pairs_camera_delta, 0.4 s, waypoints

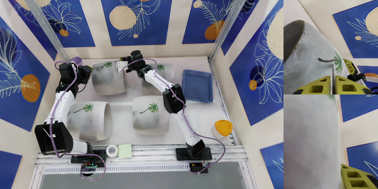R -139 -220 1050, -74 -32 59, 3 -89 -45, 12. L -300 -148 921, 30 -53 79, 40 -68 -61, 4. Camera 988, -2 -50 -86

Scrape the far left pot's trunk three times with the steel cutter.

R: position x=+0 y=+0 z=+0 grip=-2 | L: position x=-45 y=+30 z=-1 rotation rx=-1.2 ry=-4.7 rz=-6.2 grip=-4
